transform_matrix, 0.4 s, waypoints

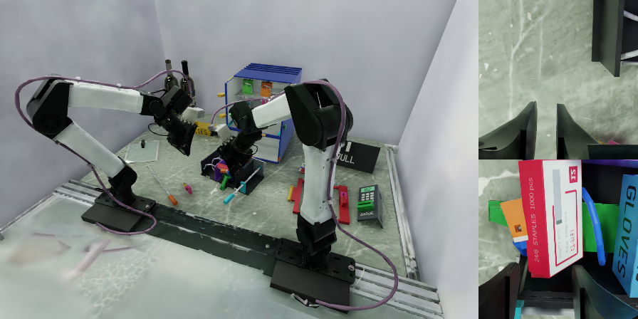R 228 6 74, 12 52 -84, 99 -16 4, 32. L 234 197 104, 55 -14 -82, -24 -97 0, 11. Camera -447 -266 627, 77 29 -58, 35 -94 0
right matrix: 0.111 0.986 0.122 0.228 0.839 -0.159 0.521 0.006 0.533 0.044 -0.845 0.074; gripper: 0.032
left matrix: 0.799 -0.240 0.551 0.234 -0.198 -0.971 -0.136 0.197 0.567 0.000 -0.823 0.104; gripper: 0.011

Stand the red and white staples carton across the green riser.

right matrix: 0.102 0.985 0.136 0.235 0.838 -0.159 0.522 0.011 0.536 0.061 -0.842 0.075; gripper: 0.029
left matrix: 0.799 -0.240 0.552 0.234 -0.198 -0.971 -0.136 0.197 0.568 0.000 -0.823 0.105
